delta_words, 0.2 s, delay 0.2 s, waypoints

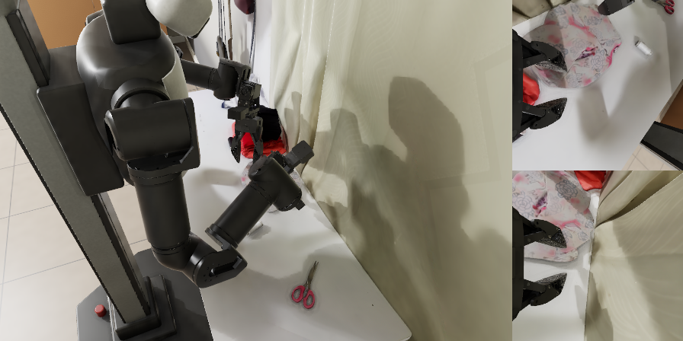R 122 897 788, 40 86 33, 50 9 -86, 51. L -38 899 960, -8 90 -42, -93 9 37, 52. Camera 931, 0 70 71, 100 0 0

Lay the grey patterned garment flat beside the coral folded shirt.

R down 7 near 1 tipaway 0 close 1 L right 1 down 6 tipaway 0 close 2
